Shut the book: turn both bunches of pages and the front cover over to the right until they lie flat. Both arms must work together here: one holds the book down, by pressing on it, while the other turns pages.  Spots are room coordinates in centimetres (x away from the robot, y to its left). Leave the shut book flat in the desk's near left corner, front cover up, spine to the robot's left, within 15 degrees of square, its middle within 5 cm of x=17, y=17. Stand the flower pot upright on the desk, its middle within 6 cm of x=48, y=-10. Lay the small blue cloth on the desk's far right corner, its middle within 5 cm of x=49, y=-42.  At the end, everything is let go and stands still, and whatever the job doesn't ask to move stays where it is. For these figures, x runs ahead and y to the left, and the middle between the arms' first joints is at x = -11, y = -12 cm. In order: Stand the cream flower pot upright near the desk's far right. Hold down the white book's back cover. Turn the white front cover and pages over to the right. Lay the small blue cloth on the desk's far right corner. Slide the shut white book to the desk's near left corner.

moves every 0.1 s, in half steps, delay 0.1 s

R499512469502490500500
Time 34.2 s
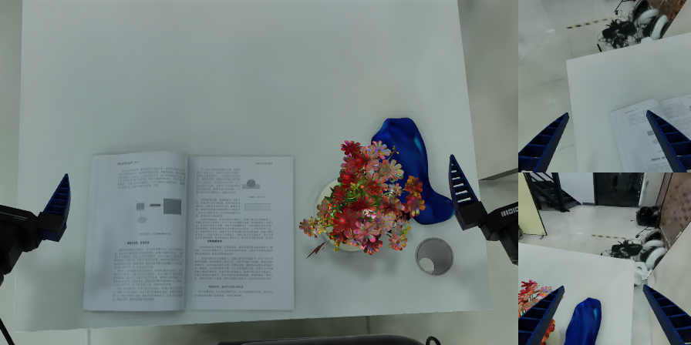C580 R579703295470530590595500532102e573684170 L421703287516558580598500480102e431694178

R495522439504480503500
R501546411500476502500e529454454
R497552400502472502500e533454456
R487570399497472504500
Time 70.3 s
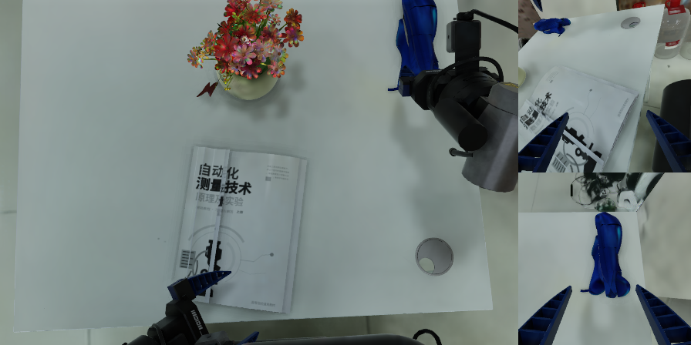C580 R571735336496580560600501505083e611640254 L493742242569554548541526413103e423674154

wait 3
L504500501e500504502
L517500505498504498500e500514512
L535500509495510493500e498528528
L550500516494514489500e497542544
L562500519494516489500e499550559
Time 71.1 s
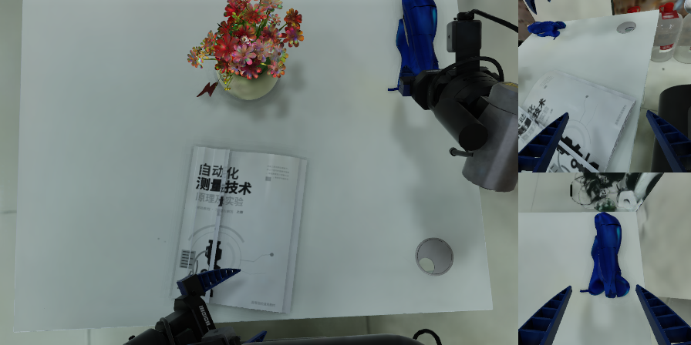C580 R571735336496580560600500505083e611640254 L498743243573553544538522410103e422678158

L574500521490520488500e499554573
L580500518487526492500e503558589
L580500518488528496500e505556602
L578500518488530500500e507548614
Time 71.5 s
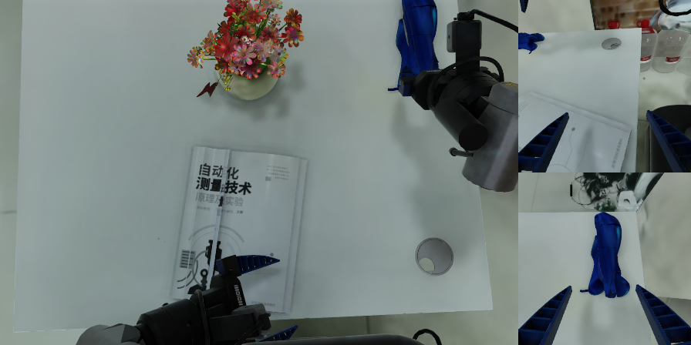C580 R571735336496580560600500505083e611640254 L512743246581551527525511404103e423688173

L573504515487532506500e511542625
L562508516488532514500e516530632
L550512518491530521500e520518633
L537514524494526527500e524506633
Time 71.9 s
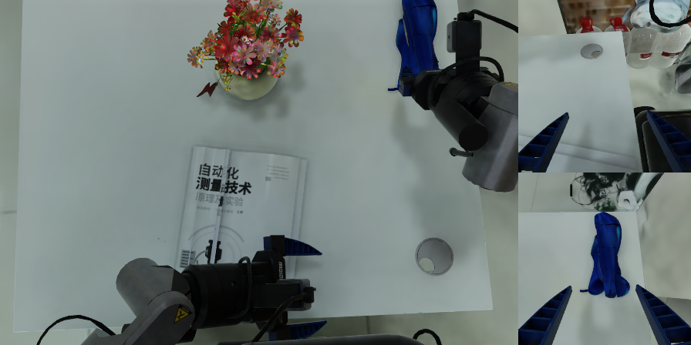C580 R571735336496580560600500505083e611640254 L525745248581559503504500400103e425695198

L522516530495522532500e527492629
L509514536499520536500e530482624
L495514546504514539500e531474614
L490508553508510538500e531466600
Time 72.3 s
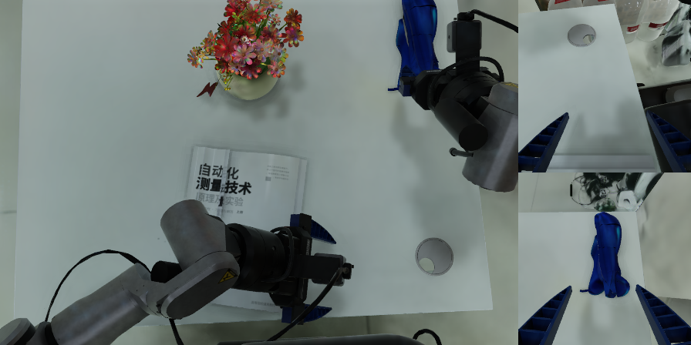C580 R571735336496580560600500505083e611640254 L528749254564576490490495401103e430694223

L484504552509506534500e529464587
L482500552510502530500e528464571
L483498546510500526500e524468556
L488496537509500520500e520476539
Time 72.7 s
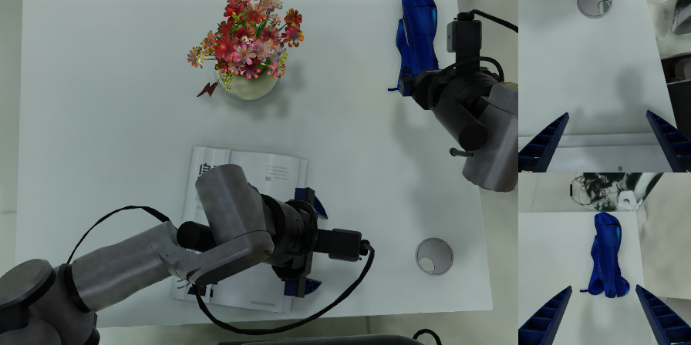C580 R571735336496580560600500505083e611640254 L524750264544590493489498401103e436687239

L493496521506500511500e513486522
L497498508e505494509
hold
hold
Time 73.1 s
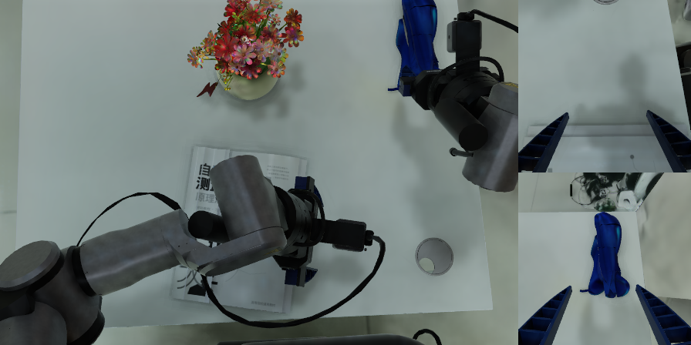C580 R571735336496580560600500505083e611640254 L523750268537593496489501401103e438685244

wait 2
L496516499
L492534499
L486544498498502502500e490494502
L484542500e489492506
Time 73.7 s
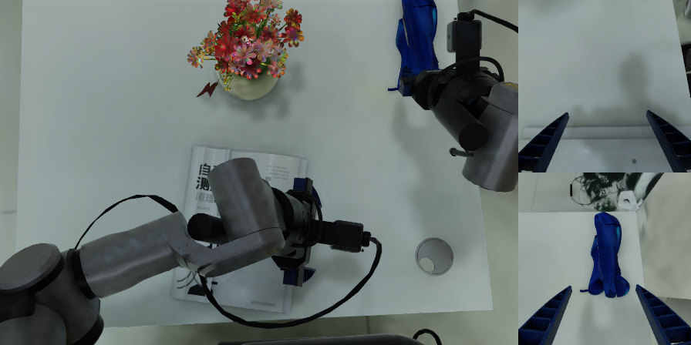C580 R571735336496580560600500505083e611640254 L522754268538593496489501401103e437685243

L471526506
L461514504
L448506510500492500500
L439500517500486498500
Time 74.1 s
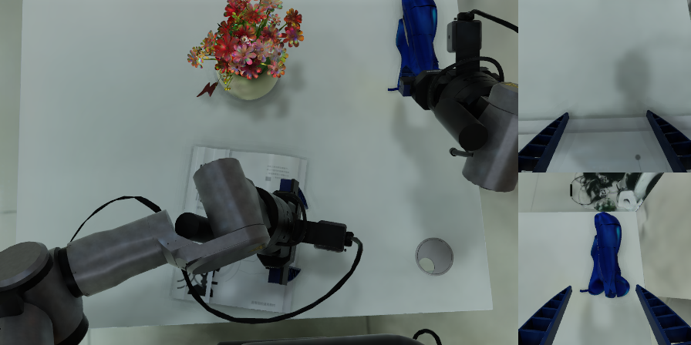C580 R571735336496580560600500505083e611640254 L516759269537593496489500401103e432684243

L431500518500484500500
L423504517500484502500
L421506514500486502500
L419508512498486502500
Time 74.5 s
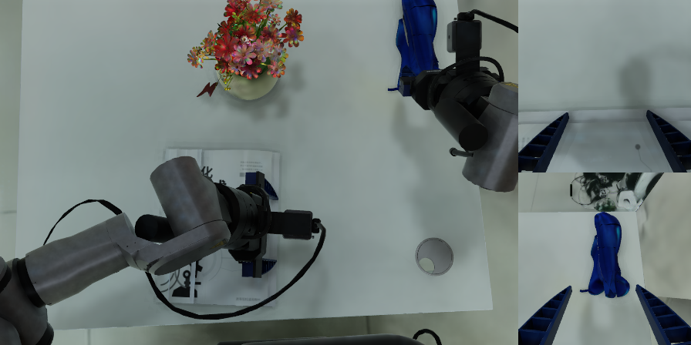C580 R571735336496580560600500505083e611640254 L504758272539592500498501400102e422682239

L420508508498486502500
L418508508499484504500
L419506504499484504500
L419506504500486502500
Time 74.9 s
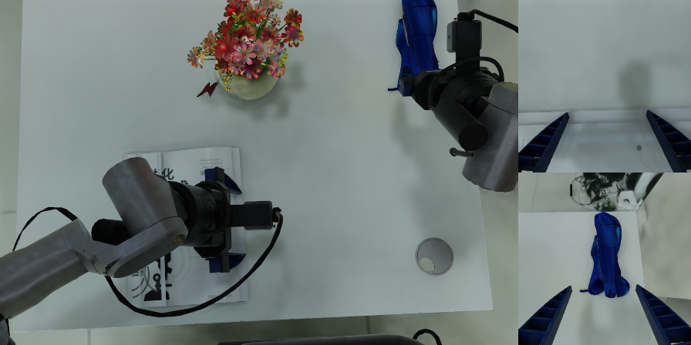C580 R571735336496580560600500505083e611640254 L489758275539592504508501400102e411679234

L419506500498486502500
L419506498497486504500
L421508490499494504500
L422508482499502504500
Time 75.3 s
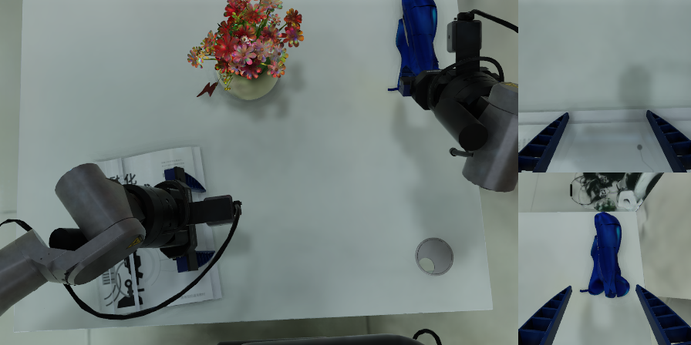C580 R571735336496580560600500505083e611640254 L475758275538592507517501401102e402674228

L421508476497508504500
L421506474498512502500
L426506479498510502500
L432508484499506504500
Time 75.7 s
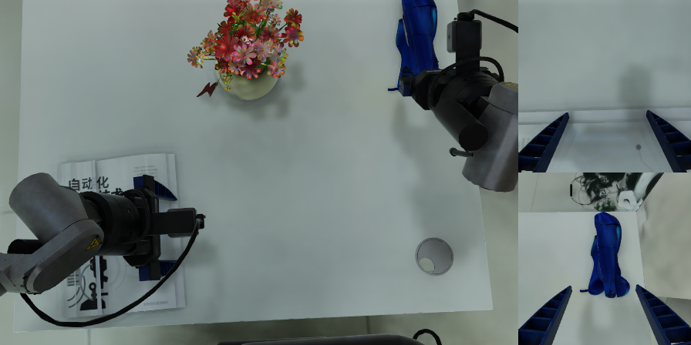C580 R571735336496580560600500505083e611640254 L462757271539592504509501400102e395668223

L441506487499504504500
L447504488497504504500
L465482493
L480460497
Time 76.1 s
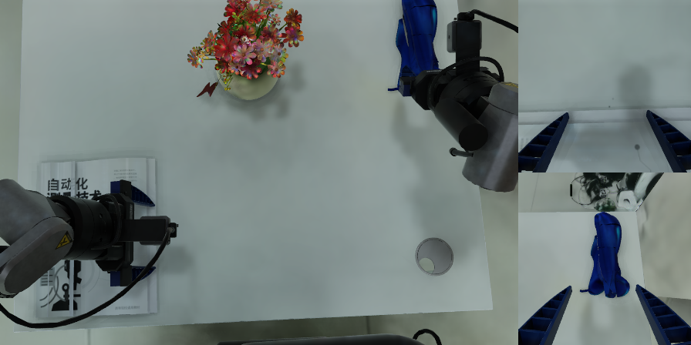C580 R571735336496580560600500505083e611640254 L453757269538592502505500400102e391663220

L478428501502496498500
L467406505503492494500
L436414507503482490500
L418424508504474486500
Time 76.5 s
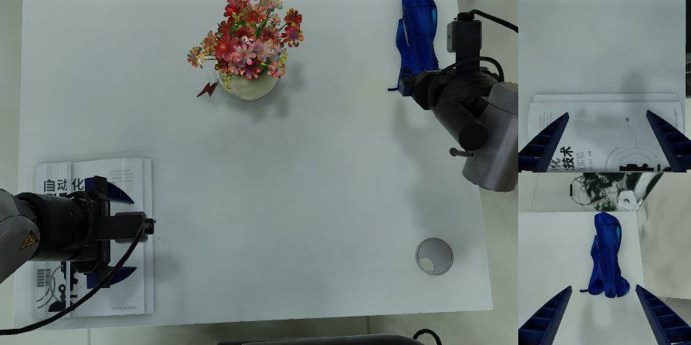C580 R571735336496580560600500505083e611640254 L446742269541591504510500400102e385651216

L404434504502468486500
L404434506502468486500
L421448502501474490500
L439462503501480494500
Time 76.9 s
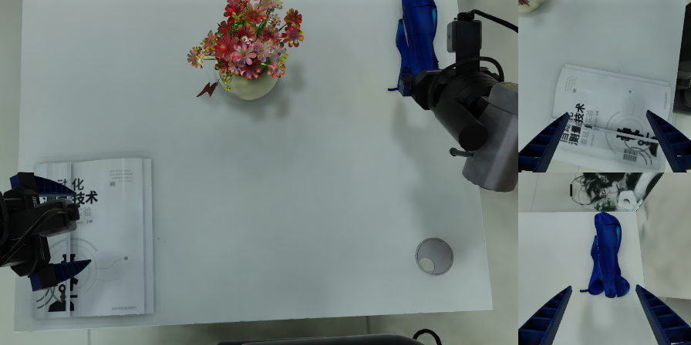C580 R571735336496580560600500505083e611640254 L429728270549586515529500404102e381632207

L468482499501490496500
L486496500
hold
hold
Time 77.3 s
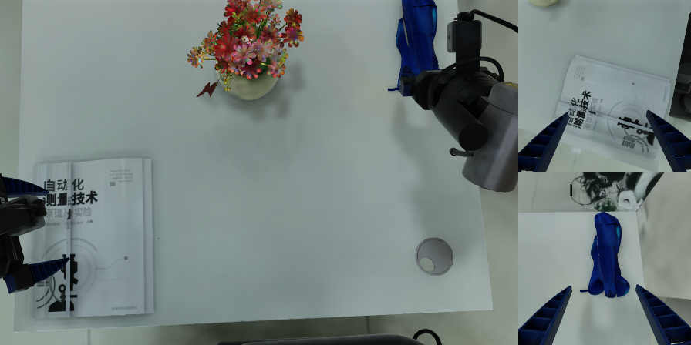C580 R571735336496580560600500505083e611640254 L424724270550585519536500407102e381625205

hold
hold
hold
hold
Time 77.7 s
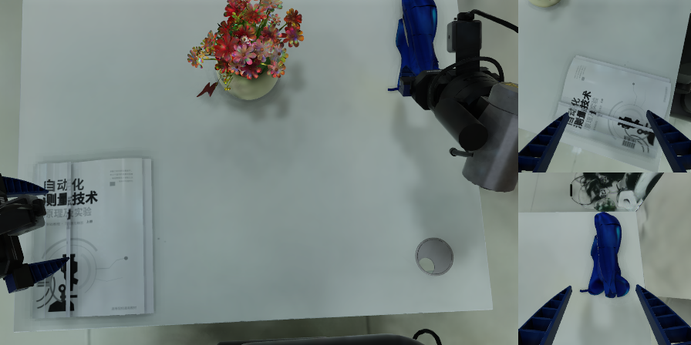C580 R571735336496580560600500505083e611640254 L424724270550585519536500407102e381625205

hold
hold
hold
hold
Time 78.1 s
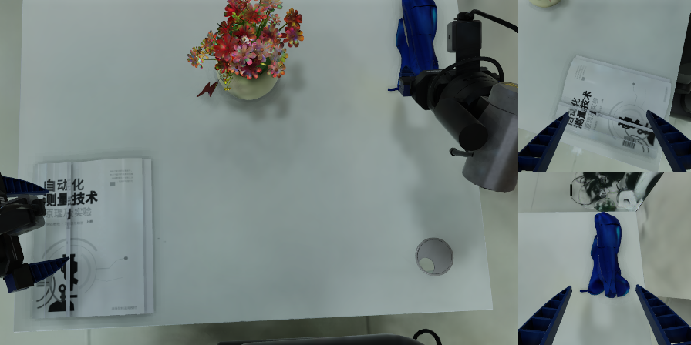C580 R571735336497580560600500505083e611640254 L424724270550585519536500407102e381625205

hold
hold
hold
hold
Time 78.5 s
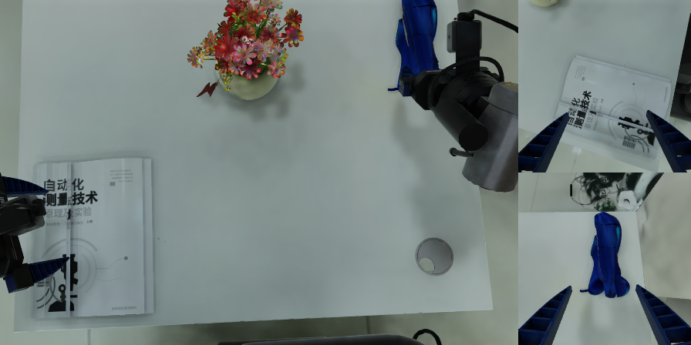C580 R571735336497580560600500505083e611640254 L424724270550585519536500407102e381625205

done
